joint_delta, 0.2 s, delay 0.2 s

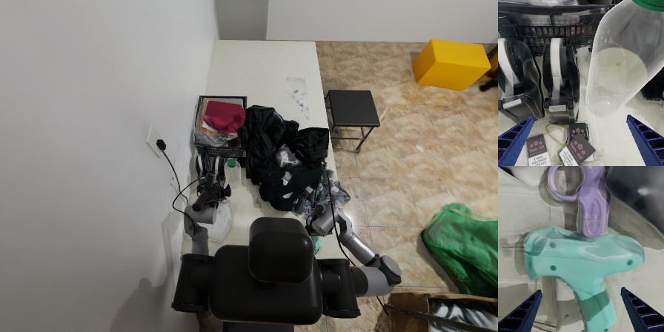R joints -9 -56 23 -128 -50 96 -48, 210 -282 38, 1 -1 -100, 7 -100 1, 85. L joints -7 8 8 -136 15 84 93, 431 222 182, 77 -12 -62, -14 -99 2, 103. Camera 8 45 1252, 44 2 -90, 3 -100 0

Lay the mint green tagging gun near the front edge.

R493491542529512456504499
